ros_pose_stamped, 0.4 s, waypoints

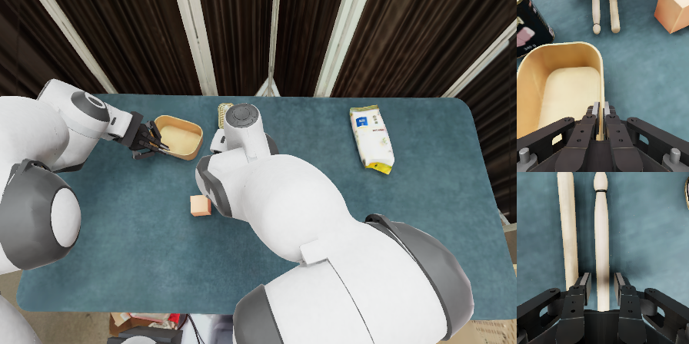R 546 26 24, -1 0 -100, 98 -20 0, 28. L 588 297 47, -1 -59 -81, -96 23 -16, 4. Camera 234 -35 860, 35 3 -94, 9 -100 0
right_pose: {position: {x: 0.5461, y: 0.0262, z: 0.0242}, orientation: {x: -0.775, y: -0.632, z: 0.003, w: 0.000}}
right_gripper: {position: 0.0280}
left_pose: {position: {x: 0.5884, y: 0.2966, z: 0.0471}, orientation: {x: 0.571, y: -0.760, z: 0.245, w: 0.189}}
left_gripper: {position: 0.0040}

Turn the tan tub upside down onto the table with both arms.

right_pose: {position: {x: 0.5331, y: 0.0222, z: 0.1111}, orientation: {x: -0.849, y: -0.527, z: -0.009, w: 0.033}}
right_gripper: {position: 0.0279}
left_pose: {position: {x: 0.5878, y: 0.2957, z: 0.0671}, orientation: {x: 0.572, y: -0.760, z: 0.245, w: 0.189}}
left_gripper: {position: 0.0000}
